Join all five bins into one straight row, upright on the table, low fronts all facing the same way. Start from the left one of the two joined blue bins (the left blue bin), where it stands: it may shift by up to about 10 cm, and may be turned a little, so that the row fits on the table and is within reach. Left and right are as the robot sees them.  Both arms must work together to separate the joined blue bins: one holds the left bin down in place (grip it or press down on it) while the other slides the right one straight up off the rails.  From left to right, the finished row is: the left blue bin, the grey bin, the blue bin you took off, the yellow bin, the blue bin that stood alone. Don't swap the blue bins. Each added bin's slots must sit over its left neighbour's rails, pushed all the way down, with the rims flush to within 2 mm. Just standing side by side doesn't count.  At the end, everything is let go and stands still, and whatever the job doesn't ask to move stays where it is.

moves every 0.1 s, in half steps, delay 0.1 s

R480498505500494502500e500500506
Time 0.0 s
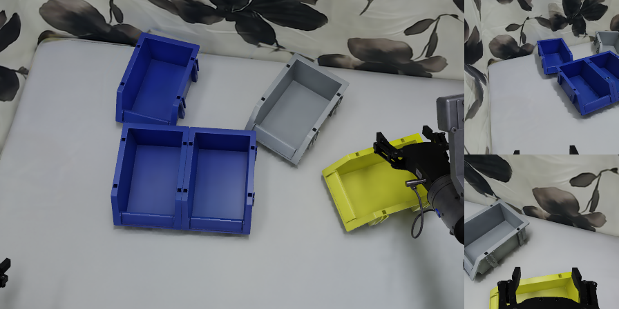C568 R571674330489558581599499514071e587667205 L410671281530558576592503461071e439647166

R429492515502478504500e504502524
R361484524506458506500e510502547
R305478519509440507500e513498569
R271480497506426504500e517494587
R265490465504418498500e517488599
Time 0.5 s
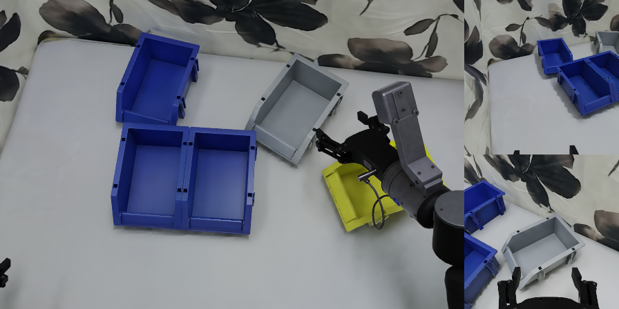C568 R533671332454554571585503553071e589666217 L410671281530558576592503461071e439647166

R278506432501414492500e520478603
R317530407499414482500e522470601
R366552396498420476500e519464595
R416564400496430472500e518462583
R460568415494444470500e515464569
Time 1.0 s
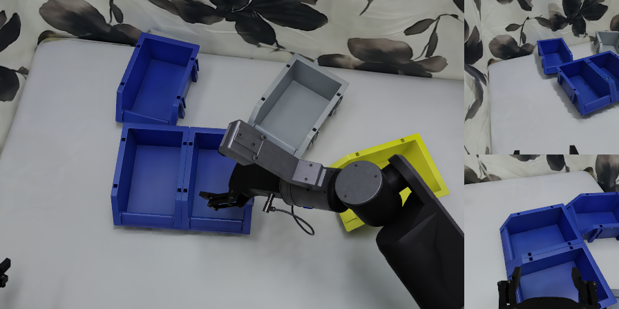C568 R490680308426564521526499596071e593661238 L410671281530558576592503461071e439647166

R487556439494460476500e512470551
R501536466497478484500e508480531
R505516490499492492500e505490514
R502504500
hold
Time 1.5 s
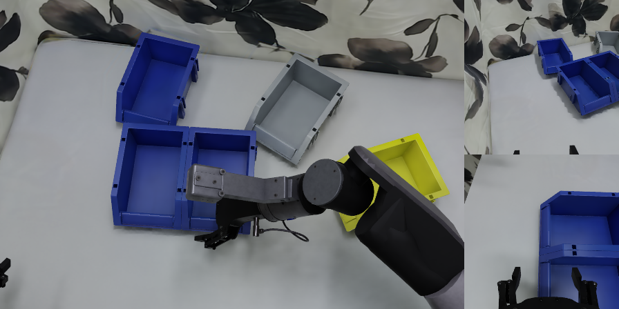C568 R488688299432573505507500600071e595656247 L410671281530558576592503461071e439647166

hold
hold
hold
R490528501500500500480
R480556500500500500480
R482552495498500500487
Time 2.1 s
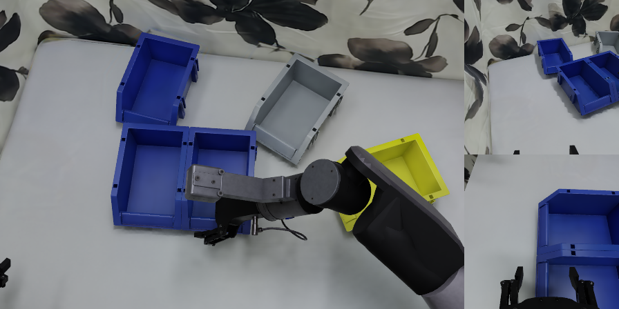C568 R487693300432573506507499600054e594656246 L410671281530558576592503461071e439647166

R490546495498500500488
R494550500500500500490
R496556496498500500494
R498554496
R500532498500500500460
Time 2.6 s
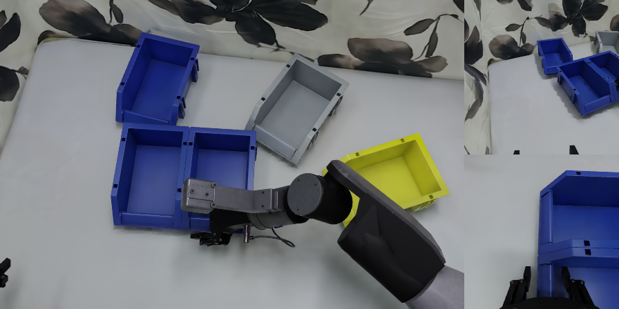C568 R485705300432573505507499600043e591659244 L410671281530558576592503461071e439647166

R500512498500500500460
R498500500500500500472
R498500500500502500480
R498500500500502500480
R500500500500500500480
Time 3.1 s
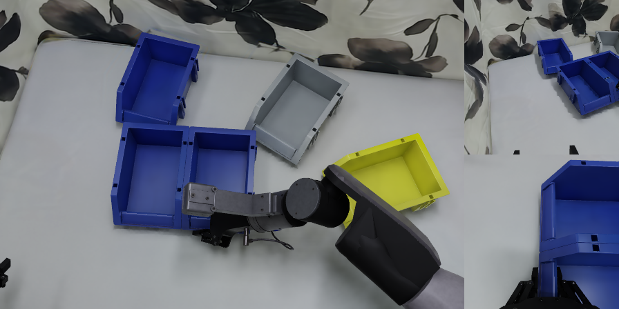C568 R485707299432573505507499600022e590659244 L410671281530558576592503461071e439647166

R475498494500498500490
R451498490500494500490
R441498488500492500490
R451498492
R462496495500496500490
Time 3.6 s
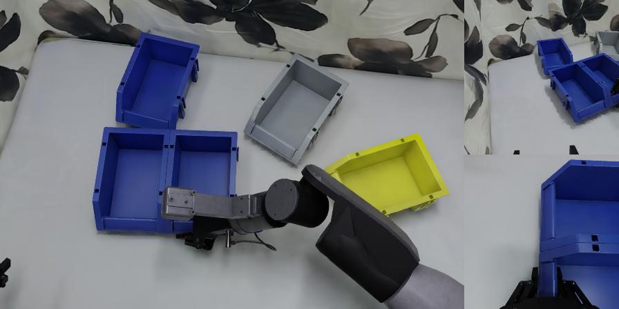C568 R476707297432574503503500600022e584660246 L410671281530558576592503461071e439647166

R476498498
R482498499
R480498498
R480496496500498502490
R482496497
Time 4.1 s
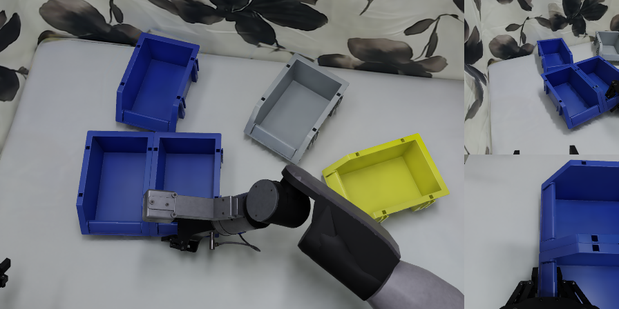C568 R470707296432573501502500600022e580660247 L410671281530558576592503461071e439647166

R484498499
R482498497500498500490
R484498499
R488496501
R494498500
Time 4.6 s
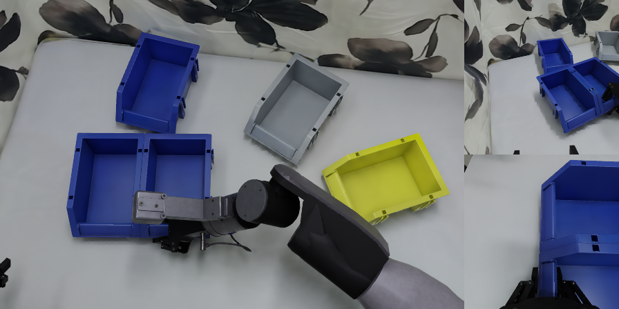C568 R467707296432573500501500600022e577659248 L410671281530558576592503461071e439647166

Re505494510
Re505494510
R502498504
hold
hold
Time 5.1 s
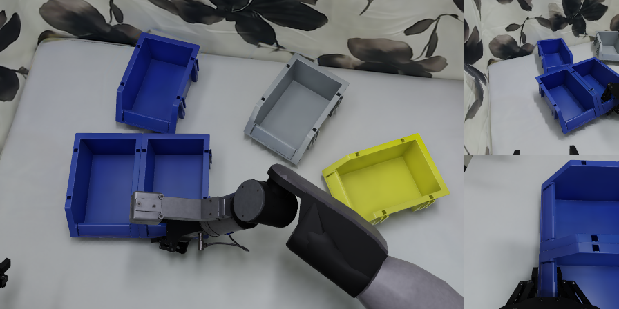C568 R467707296432573501501500600022e577659249 L410671281530558576592503461071e439647166

hold
hold
hold
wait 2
L506502506e496502504
L522504524502506496500e489508515
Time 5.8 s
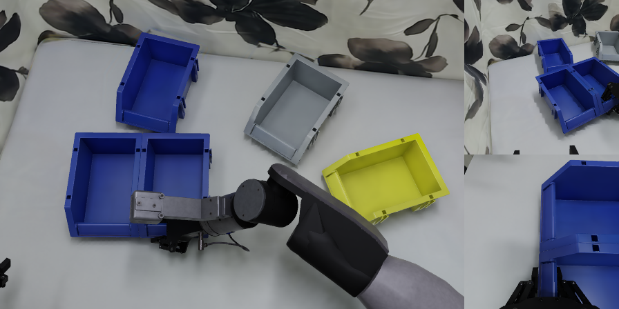C568 R467707296432573501501500600022e578659249 L410671281530558576592503461071e438647168

L546506549501514492500e476518534
L565506569503520490500e466526551
L587506584503526490500e461528565
L601506591501532490500e454526580
L611504592499536492500e447522590
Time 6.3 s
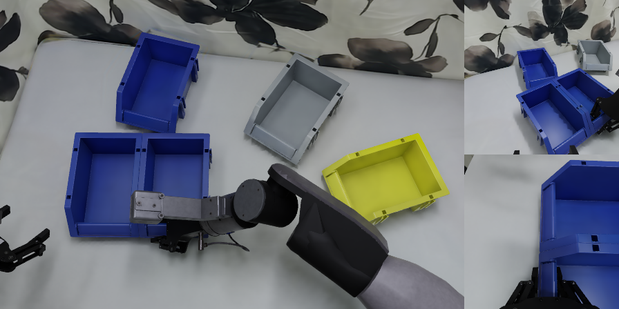C568 R467707296432573501501500600022e578659249 L428674298549554569583496444071e430651180

L615504586496536498500e445512598
L612506576492536505500e444502603
L601510563491536511500e444492603
L580516552491534517500e445480600
L559522540490530523500e449470594
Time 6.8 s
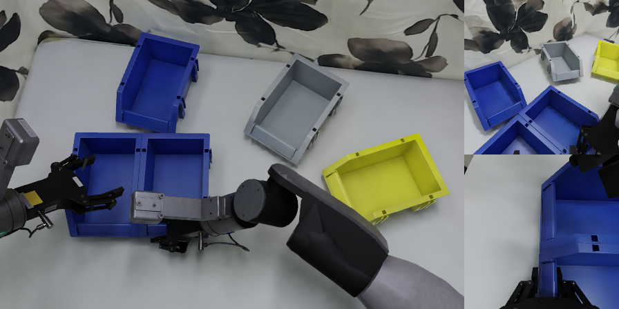C568 R467707296432573501501500600022e578659249 L454677315564561546562494422071e417651203

L534528532488524527500e452462586
L512528525488518529500e458458575
L491528519488512529500e463456563
L479526514490510527500e470458550
L471522510492506523500e475462538
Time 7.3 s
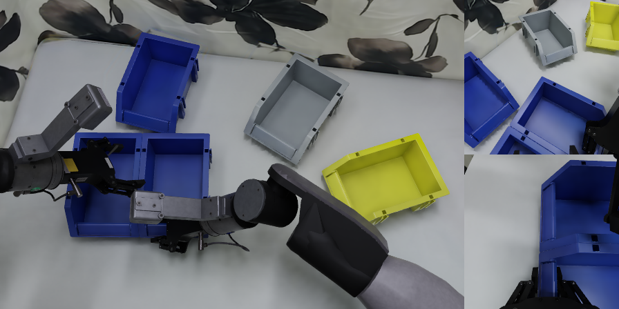C568 R467707296432573501501500600022e578659249 L457685320553580529550498414071e407642220

L473516508493502519500e482470525
L480508505497500512500e489482515
L492502503e496492506
hold
hold
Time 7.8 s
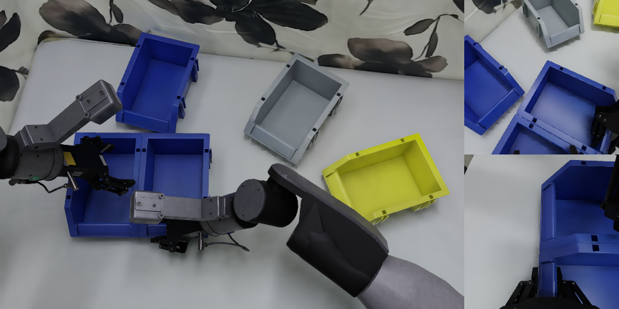C568 R467707296432573501501500600022e578659249 L453687321546585526550500413071e404638224

hold
hold
L498512500500500500460
L500524500500500500460
L500532498498500500460
L502534496498500498460e492488501
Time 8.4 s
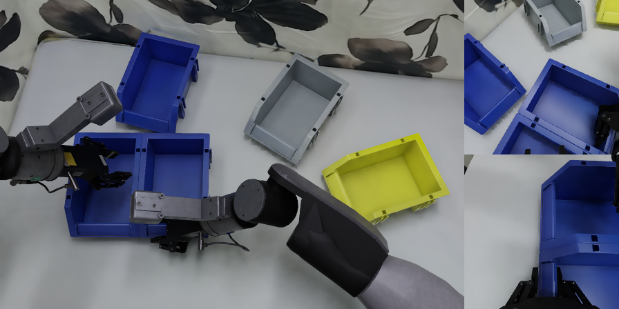C568 R467707296432573501501500600022e578659249 L452690322546585527550500413028e404638224

L500534498500500498472e490486499
L496526496498500502489
L500524498
L502526500
L502530498
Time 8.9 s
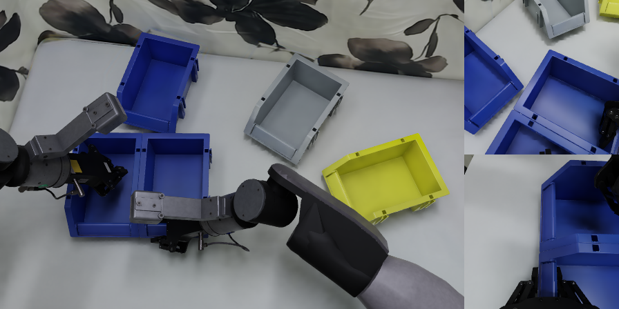C568 R467707296432573501501500600022e578659249 L452697322546585527550500413000e404637224

L502528496
L500528496e498496500
L500526498e498496502
L498518498
L500514500
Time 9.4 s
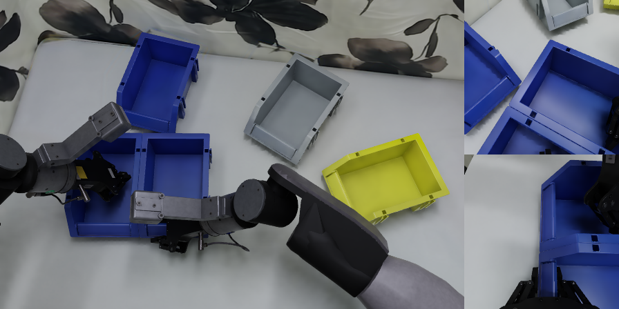C568 R467707296432573501501500600022e578659249 L452703321546585526550500413000e404638224

L502516500
L502516498
L502514498
L502514498
L502516498
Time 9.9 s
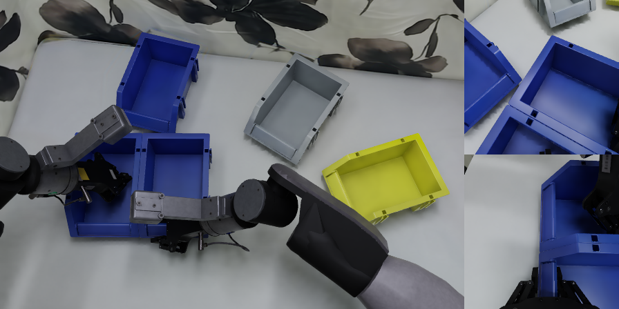C568 R467707296432573501501500600022e578659249 L452705322546585527550500413000e405639224

L500514496
L500512496
L502512498
L502514498
L502512498
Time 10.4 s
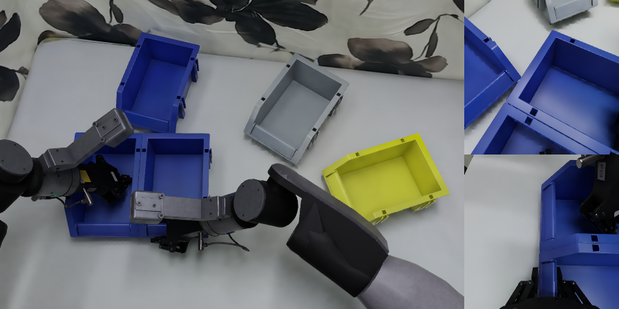C568 R467707296432573501501500600022e578659249 L453708321546585526550500413000e406640225

L500512498
L502512498
L502512498
L502512496
L500512498
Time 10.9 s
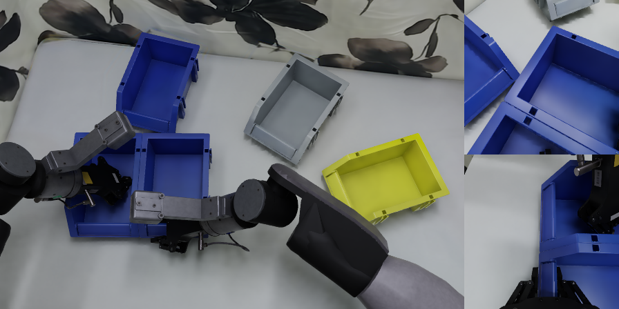C568 R467707296432573501501500600022e578659249 L453710322546585527550500413000e406641225

L500508496
L500506496
L500504498
L500504498
L500504496
L500504498
L500504498
L500504498
R500488500 L500504498
R500476500 L500504498
R498468500 L500504498
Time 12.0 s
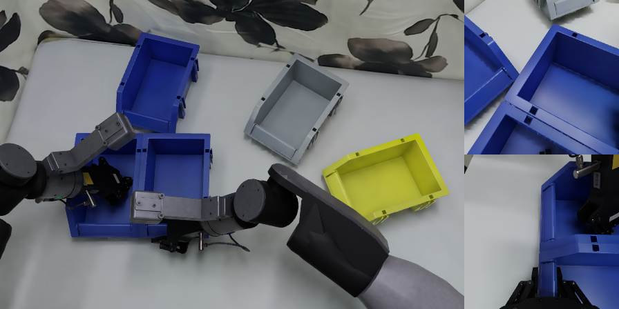C568 R467705296432574501501500600022e578658250 L453711322546585527550500413000e406641225

R498466500 L500504496
R498466500 L500504496
R498468500 L500504496
R500450500 L500504496
R500432498 L500504496
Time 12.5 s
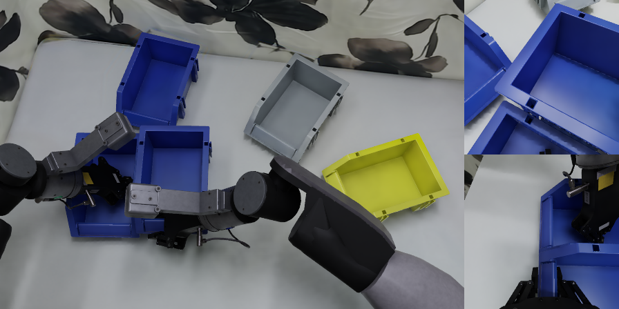C568 R466696296432573501501500600022e578657252 L453711322546585527550500413000e406641225

R500456500 L500504496
R500486502e507492512 L500504496
R504504500e507494508
R506506502
R504506500
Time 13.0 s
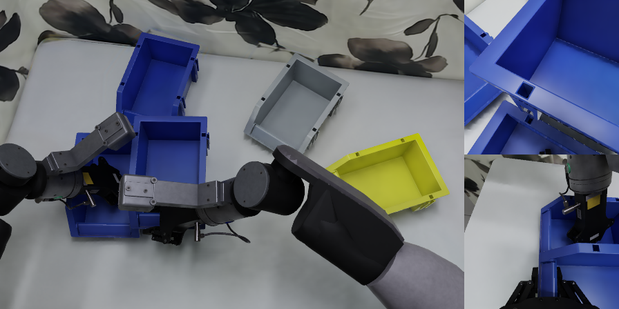C568 R466689296431573501500499600022e580656253 L453711322546585527550500413000e406641225

R502506498
R502504498
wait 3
R508506499e508504493
R530516494498504504490e524518468
R559528488497508508490e543532437
R587544477496512506490e559538407
R606554468496516502490e568532391
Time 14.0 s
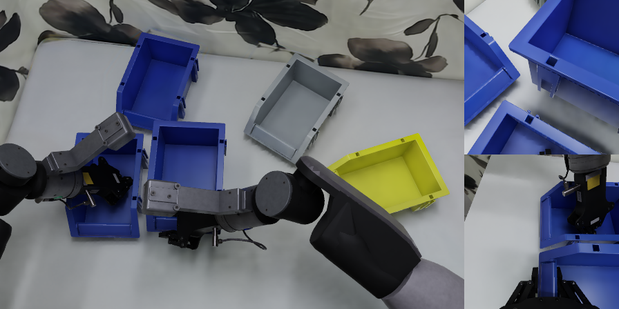C568 R477695295430571504506500600022e587659243 L453711322546585527550500413000e406641225

R615554459498514498490e570522384
R611550458500512496490e564508391
R591540459500508494490e551500410
R560524469500504496490e532496443
R523506484e514498475
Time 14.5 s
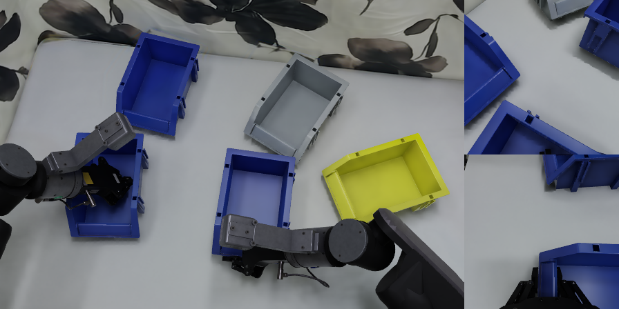C568 R501706286433573511515499599022e600663222 L453711322546585527550500413000e406641225

R506500496
hold
hold
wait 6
L492454497
L482406497
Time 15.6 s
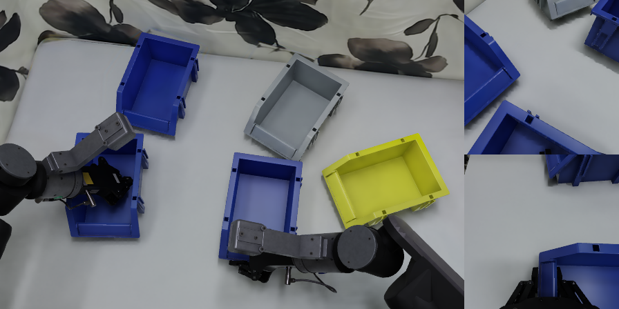C568 R502706286433573511515499599022e601662220 L452709320546585525550498413000e405639225

L485372509504502500538
L495368512506502500538
L501416512506500500529
L501464512506500500510
L502490506
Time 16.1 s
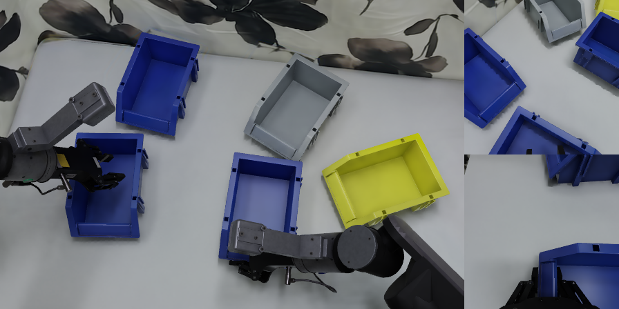C568 R502706286432573511515499599022e601662220 L450688321546585526550499413037e400632224

L502490504
L502490504
L502490504
L500494504
L500496504
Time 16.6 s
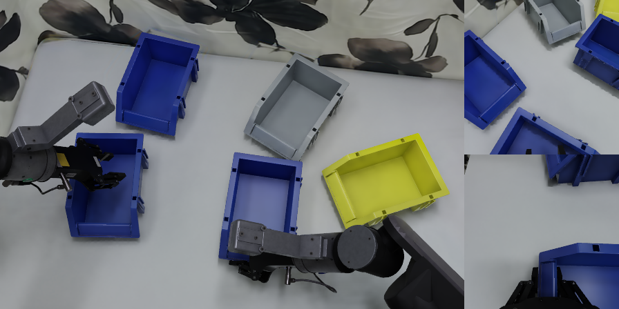C568 R502706286432573511515499599022e601662220 L450688321546585526550500413037e400632224

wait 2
L506498504e502500504
L519500515502498494500e507506512
L540504531503496488500e513514519
L559506544505492484500e520520529
L580504556506490479500e525524538
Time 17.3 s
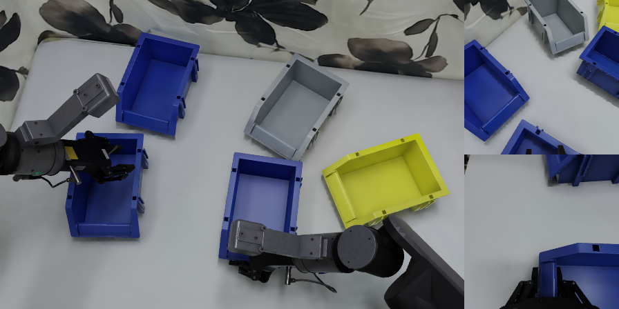C568 R502706286432573511515499599022e601662220 L458687327552580531553498415037e403634229

L593504565506488475500e532526548
L606502570506488475500e538524557
L614498574504486478500e545520565
L622496575502486480500e552514574
L624494573501486484500e556506578
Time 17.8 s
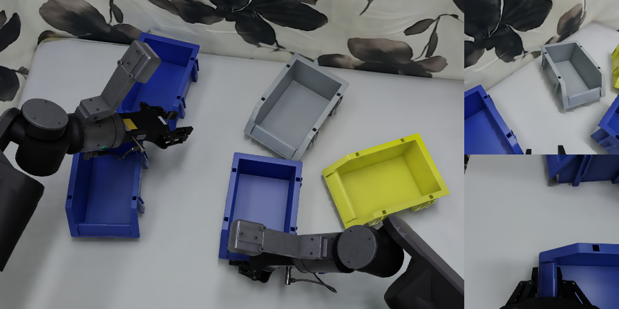C568 R502706286432573511515499599022e601662220 L484687346562566542563490423037e413639242

L623496567499486488500e560498582
L619496561498488494500e562488582
L608498556498488500500e564480579
L596496549498486504500e564472573
L583496542499488510500e561468568
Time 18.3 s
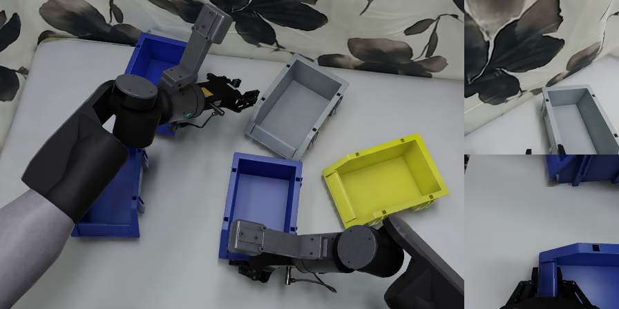C568 R502706286432573511515499599022e601662220 L512687361559564550574484434037e427637261

L567496537499490514500e559464560
L553494532501488514500e552462550
L536494527503490516500e545464541
L526494522503492516500e539468533
L515494517501494512500e528476524
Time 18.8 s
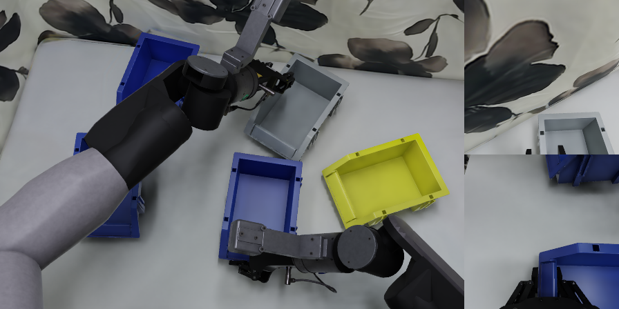C568 R502706286432573511515499599022e601662220 L524686369545570556582494443037e439629273

L509496509501498508500e517486513
L502500504e506494506
hold
hold
hold
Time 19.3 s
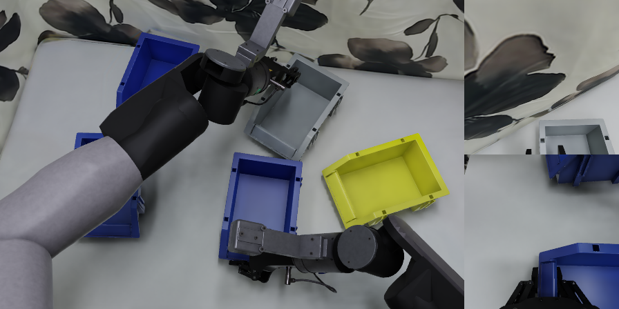C568 R502706286432573511515499599022e601662220 L525685370542571557582496443037e443627276

hold
L505508508500500500490
L509516515500500500490
L511520517500500500493
L513522517
L513522517
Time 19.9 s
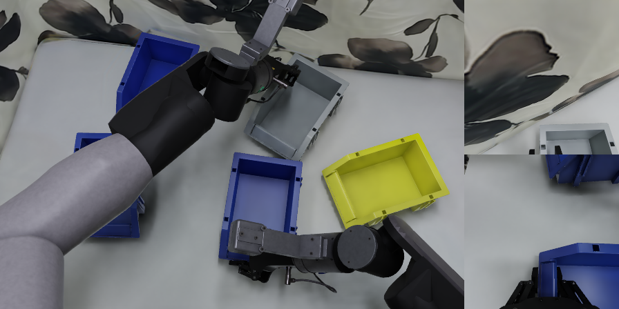C568 R502706286432573511515499599022e601662220 L527689373542571556582496444028e447627276

L509516513
L503518508
L500524504
L502532500
L502532498
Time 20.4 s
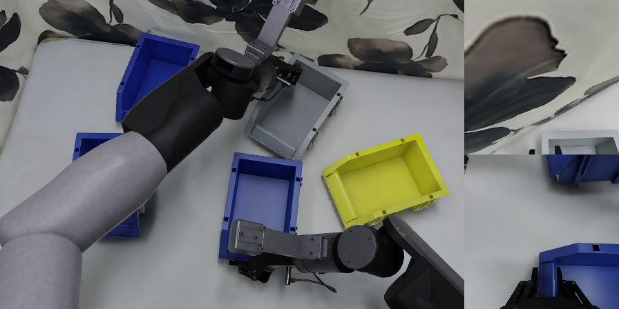C568 R502706286432573511515499599022e601662220 L529693376542571557582496444028e451627277

L500520496500500500472
L500508498500500500472
L500504498500500500484
L500504498500500500491
L500504498500502500491
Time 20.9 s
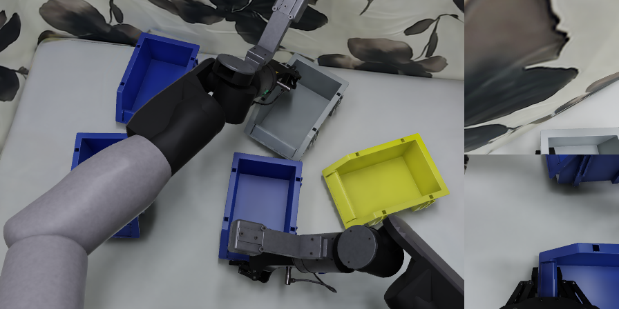C568 R502706286432573511515499599022e601662220 L529695376542570557583496444010e452628277

L500504498500502500490
L500486498
L498466498
L488452497500486500490
L480442498502474500490
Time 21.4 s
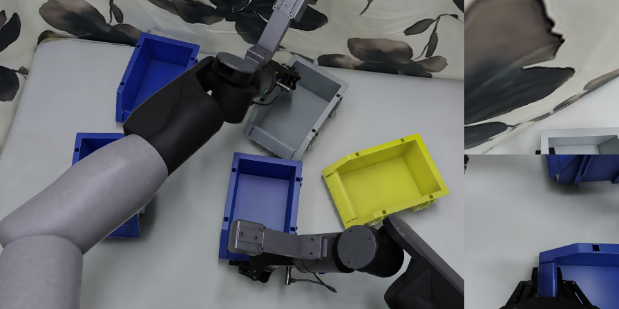C568 R502706286432573511515499599022e601662220 L527691376538571559585498448010e450628277

L481446489502474498490
L479450488500472496490
L490468495500484496490
L504486498
hold
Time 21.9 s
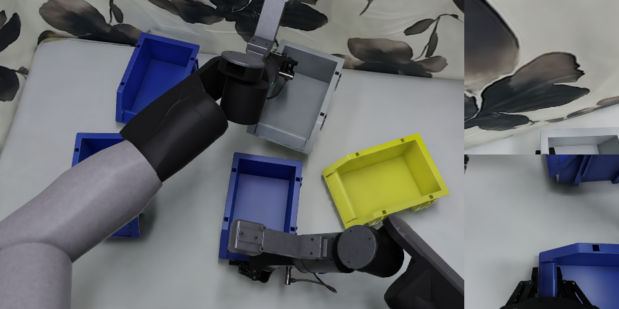C568 R502706286432573511515499599022e601662220 L523682374528571565593497463010e447630275

hold
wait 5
L488480497500486500490
L475460494500474500490
L490470495500484500491
L504490496
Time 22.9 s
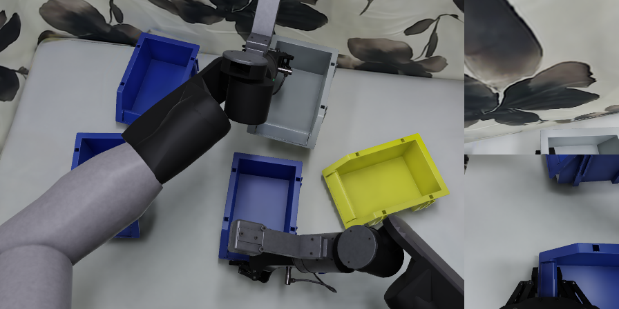C568 R502706286432573511515499599022e601662220 L519677373520571568597497474010e447631274

L504502498
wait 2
L502502498e500500500
L510506497500496496491e504496504
L518514497500490494491e511488509
L518520495500484496490e517480515
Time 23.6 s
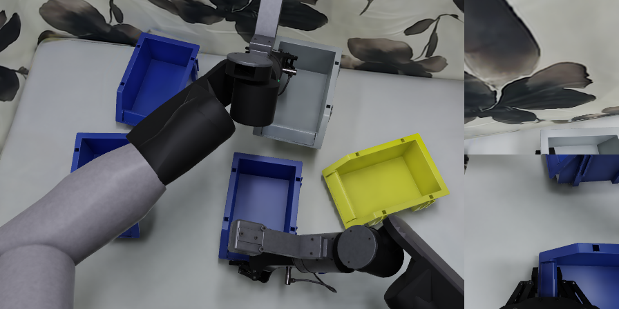C568 R502706286432573511515499599022e601662220 L521679372520571568597494478010e449630275

L514524495498478496490e523474518
L502530494498474498490e525470518
L485532493498468502491e528466520
L465532493498462504490e529464518
L449528494500460506490e529464518
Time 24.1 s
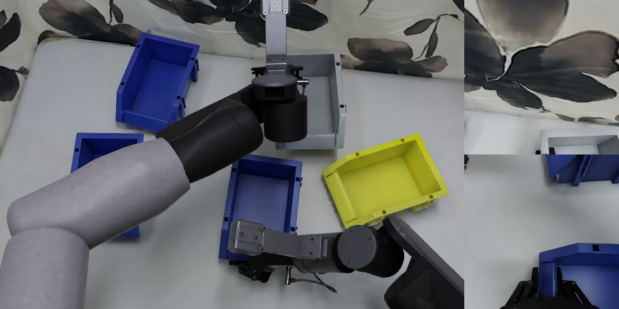C568 R502706286432573511515499599022e601662220 L520688369503573568599490507010e455624279

L433522495501458508490e527464516
L425516494503456510490e527464514
L425506494505460510490e525468512
L433500493505466510490e521472508
L446494496505472508490e517478507
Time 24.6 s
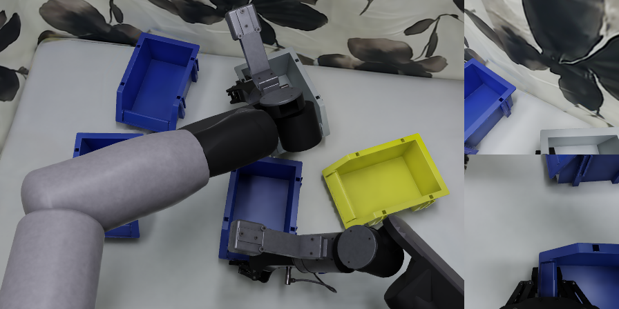C568 R502706286432573511515499599022e601662220 L502693366473572564590496544010e461616282

L468492500502484506490e512486503
L488494503502494504491e504494502
L496494504
L498496502
L496498502
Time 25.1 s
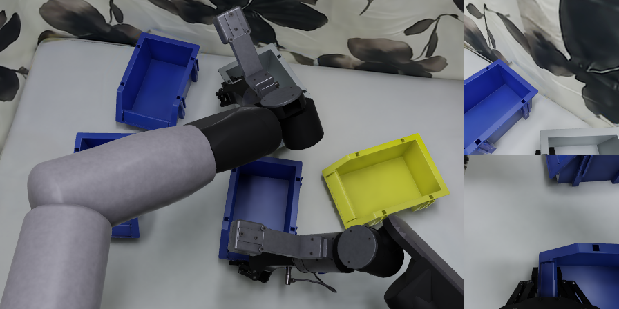C568 R502706286432573511515499599022e601662220 L498692365466570563587497550010e463615283

L496498502
L498498502
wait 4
L500510502
L500522502
L500526498
L500518494498502500514e496522494
L502508496498502500511e494516494
L502510494498498496508
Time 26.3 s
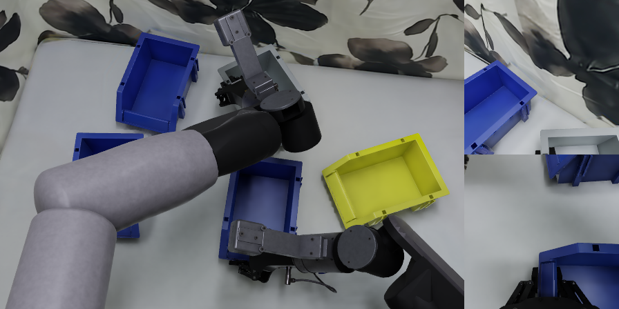C568 R502706286432573511515499599022e601662220 L498695366466570563587497549019e464617282

L502506496
L500506496
L500506496
L502504498
L502458498498500500518
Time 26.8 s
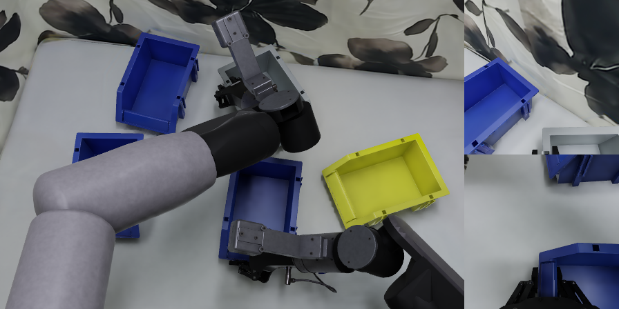C568 R502706286432573511515499599022e601662220 L498695366466570563587497550020e461616282

L502414498498500498518
L505404512502516498511
L503424516502532498500
L499440510502536500500
L499438510502534500500
